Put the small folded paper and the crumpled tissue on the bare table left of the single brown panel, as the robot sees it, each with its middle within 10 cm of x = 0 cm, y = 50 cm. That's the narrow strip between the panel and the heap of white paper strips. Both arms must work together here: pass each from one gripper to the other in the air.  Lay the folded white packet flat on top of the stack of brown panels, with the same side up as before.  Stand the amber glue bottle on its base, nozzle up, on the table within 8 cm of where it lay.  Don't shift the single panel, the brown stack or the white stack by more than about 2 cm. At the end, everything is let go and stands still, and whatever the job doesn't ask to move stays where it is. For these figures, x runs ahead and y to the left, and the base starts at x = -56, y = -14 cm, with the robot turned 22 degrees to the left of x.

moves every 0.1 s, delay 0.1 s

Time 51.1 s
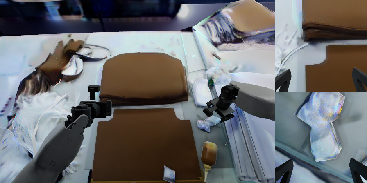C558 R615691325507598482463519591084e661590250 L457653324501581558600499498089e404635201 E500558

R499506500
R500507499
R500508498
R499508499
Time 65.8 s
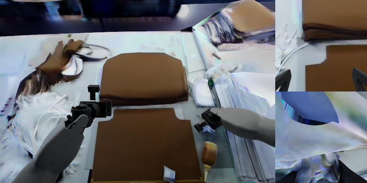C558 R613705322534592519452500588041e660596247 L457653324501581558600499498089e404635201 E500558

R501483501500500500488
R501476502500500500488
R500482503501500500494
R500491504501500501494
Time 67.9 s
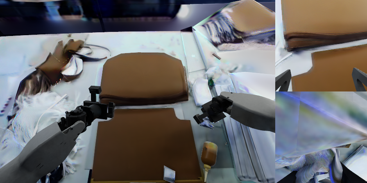C558 R597685322509600504460500591039e663590247 L464651325525571566597485480089e385618203 E500558

R472491500497501508500 L507499498503505496500e485483503
R468491498495502509500 L509497499505506494500e484481503
R462489498494502511500 L508496500506508494500
R472492500497501508500e492511504 L504497500504505497500
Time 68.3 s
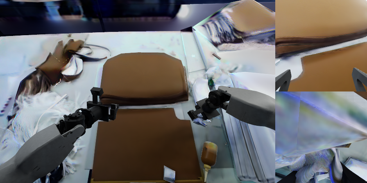C558 R585680323496600499463499593039e660592250 L470649324537564568593478470089e381614203 E500558

R473492498496501508500e492512502 L505499499503504497500
R468494494494502509500 L509497500504506495500
R461493492492503511500 L510497499505508494500
R470495496496501508500 L504499499503505497500
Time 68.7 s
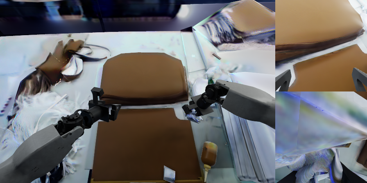C558 R573676323483598494465500594039e657596252 L473648324547557567588473461089e379611203 E500558

R473492498496502508500 L505499499503504496500
R470490498495503509500 L510498499505506494500
R464487498494503511500 L511498499506507494500
R472493497496501508500 L505500499503505497500
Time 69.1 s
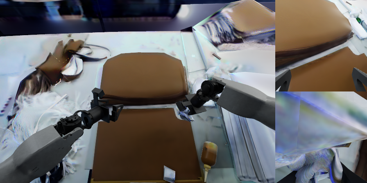C558 R562672323471595489468502595039e654599255 L477647324557548567582470452089e378610203 E500558

R473493496496502508500 L505498500503505496500
R469489497495503509500 L509496500505506494500
R464486498493503511500 L510497500506507494500
R473490499496501508500 L506498500503505496500
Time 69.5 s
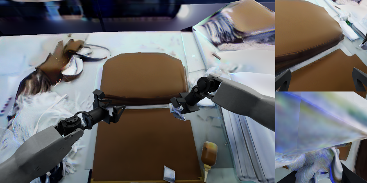C558 R550667323459590484471504596039e651602257 L480646323565540564576467444089e378610203 E500558

R476492497495502510500 L509496501505506494500
R475490497492504515500 L515494501508509491500
R472489496490505518500e488520492 L518495501509511490500
R470489497491505517500e486522492 L517494501508511490500
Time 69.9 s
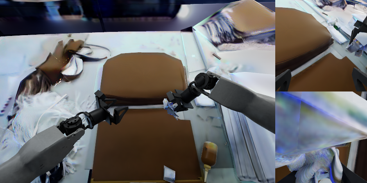C558 R541661324442579480476507597039e647607257 L486645322577527558564464432089e380613204 E500558

R468490493490504517500 L517492503509511489500
R468491493490504518500 L517492503509511489500e517520507
R470489496490505518500 L517494503509511489500
R471487498491505518500 L519493502509510489500
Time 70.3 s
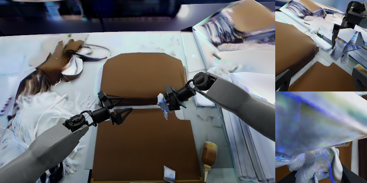C558 R529656323423560476480514597039e642615255 L492642322588508546546465418089e385619207 E500558

R471486497491505518500 L519493502509510489500
R470486496490505518500 L518491502509511489500
R471487495490504517500 L516492503509510490500
R471487497491504517500 L516492504509510490500
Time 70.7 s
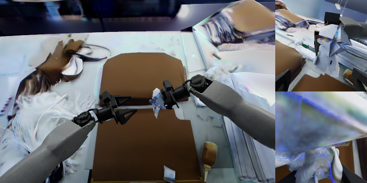C558 R520650324411539476482520596039e637621253 L499640321594491533529469410089e391626211 E500558

R477489497493503513500 L513494503507508492500
R483492497495503510500 L511495504505505494500
R491496498497501505500e490510493 L517493505503502497500
R497499499e494506495 L523494506
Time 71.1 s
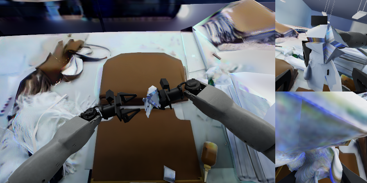C558 R512645324405521478483524595039e631627251 L504638322595479523517475405089e399632217 E500558

R498501498 L521493505
R499501498 L517493505
R499501498 L515495504
R499501498 L514495504
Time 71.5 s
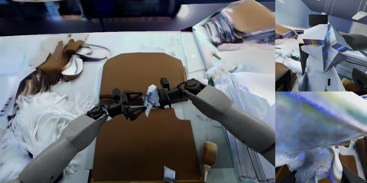C558 R512645324405520478483524595039e630628250 L511637324595479523517475405089e403634219 E500558

R499501498 L513495503
L508497502
L506497501
L507497501
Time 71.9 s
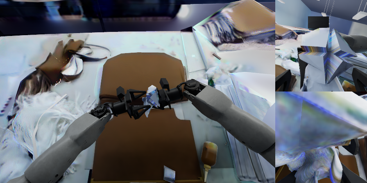C558 R512645324405520477483525595039e630628250 L514636325595479523517475405089e405636221 E500558

L508497502e509505501
L509496502
L507496501500500499494
L505497501500500500494
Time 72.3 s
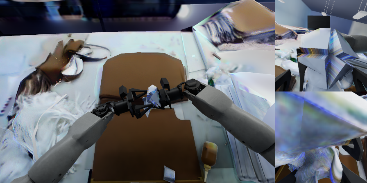C558 R512645324405520477482525595039e630628250 L517636325595479523517475405087e407637221 E500558

L503498501500500500488
L502498501500500500488
L502497501500500499488
R500499498 L501498502500499500488
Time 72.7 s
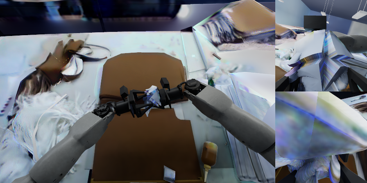C558 R512646325405521478484525595038e630628250 L518636325595479522516475405072e408638221 E500558

R500498499 L501498502500500500488
R500497500501500501504 L500498501500500500488
R500498501 L500499499500500500489
L501499498500500500492
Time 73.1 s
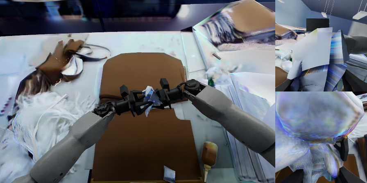C558 R512646324405521477483525595035e630628250 L518635326595479523517475405057e408638222 E500558

R501499502 L500500499500500500494
L500499500500500500495
hold
L500499500500500500504
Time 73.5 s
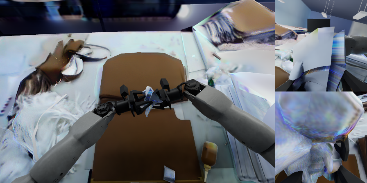C558 R512646323405520477482525595035e630628250 L518635326595479523517475405054e408638222 E500558

hold
R500499500500501500504
hold
hold
